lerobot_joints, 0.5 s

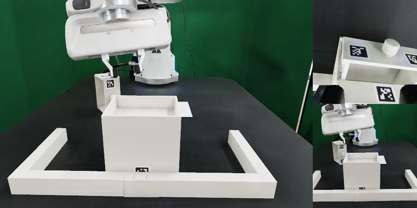R joints -21 12 16 -143 51 168 -24, 497 -73 156, 31 18 -93, -24 97 10, 33. Camera 949 -24 244, -94 2 -33, 2 100 1
{"j1.pos": -21.1, "j2.pos": 12.0, "j3.pos": 15.5, "j4.pos": -142.7, "j5.pos": 50.7, "j6.pos": 167.7, "j7.pos": -23.6, "grip.pos": 41}

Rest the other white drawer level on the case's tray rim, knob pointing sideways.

{"j1.pos": -35.2, "j2.pos": 13.1, "j3.pos": 16.2, "j4.pos": -136.5, "j5.pos": 51.7, "j6.pos": 145.6, "j7.pos": -57.4, "grip.pos": 42}
